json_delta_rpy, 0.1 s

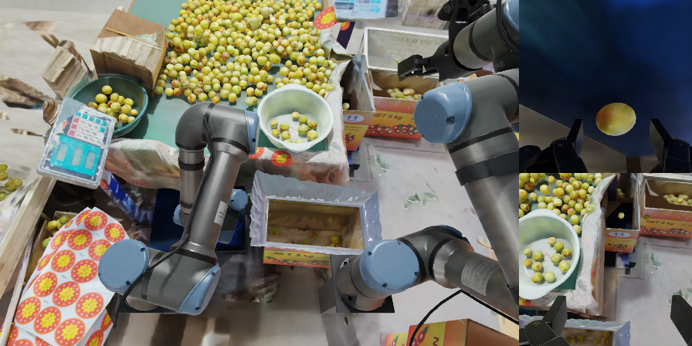R 374 -368 835, 52 1 -86, 0 -100 0, 88. L 395 232 99, 32 54 -77, -86 51 0, 61. Camera -172 15 1333, 50 -2 -87, 0 -100 2

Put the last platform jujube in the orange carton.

{"left": {"position": {"x": 1.4, "y": 1.4, "z": -2.2}, "grip": 0.70}}
